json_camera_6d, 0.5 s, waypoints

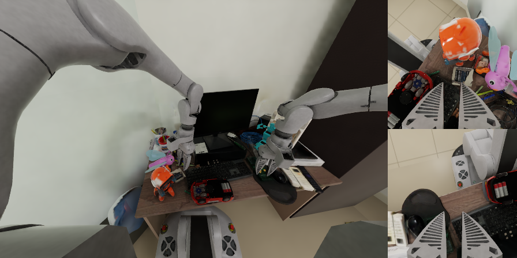R 355 224 563, 1 84 54, -98 -10 17, 39. L -62 205 608, -12 89 44, -65 -41 64, 38. Base. Camera 645, -1 -84 -55
{"right": {"position": [0.355, 0.224, 0.563], "rotation": [-0.193, 0.534, -0.823, -0.981, -0.097, 0.167], "gripper": 0.039}, "left": {"position": [-0.062, 0.205, 0.608], "rotation": [-0.747, 0.212, -0.631, -0.654, -0.410, 0.636], "gripper": 0.038}, "base": [0.000, 0.000, 0.000]}

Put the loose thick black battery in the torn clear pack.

{"done": true}
